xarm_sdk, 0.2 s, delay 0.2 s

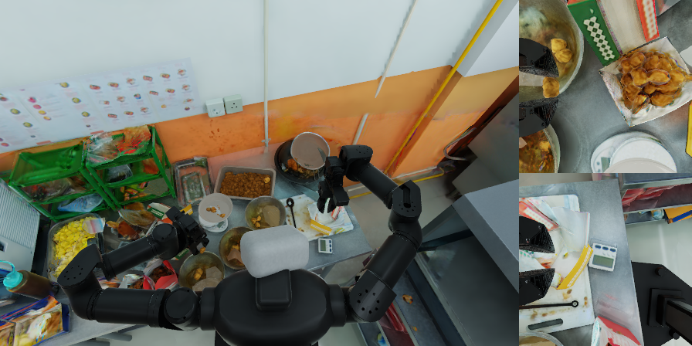R 410 -260 194, -22 -2 -97, -10 99 0, 19. L 285 279 114, -1 -2 -100, 72 -69 1, 26. Camera -114 29 1268, 56 -1 -83, -2 -100 -1
right.set_servo_cartesian([410.2, -259.9, 194.2, 179.8, -13.0, -174.1])
right.set_gripper_position(177)
left.set_servo_cartesian([285.0, 279.5, 114.4, 179.4, 1.1, 46.2])
left.set_gripper_position(236)

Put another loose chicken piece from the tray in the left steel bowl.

right.set_servo_cartesian([410.2, -259.9, 194.3, 179.7, -13.1, -174.2])
right.set_gripper_position(179)
left.set_servo_cartesian([210.3, 303.8, 56.1, 180.4, 3.0, 51.7])
left.set_gripper_position(188)
